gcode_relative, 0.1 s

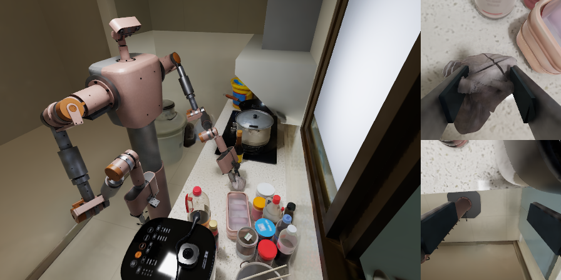R 306 -408 194, 2 2 -100, 1 -100 -2, 78. L 569 16 85, 47 -10 -88, -23 -97 -1, 42. Camera 718 -812 907, -28 78 -56, 94 34 0

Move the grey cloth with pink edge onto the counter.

T2 G91 G1 X-33.3 Y-15.5 Z-13.6 A-0.4 B-0.9 C-5.8 S0.0
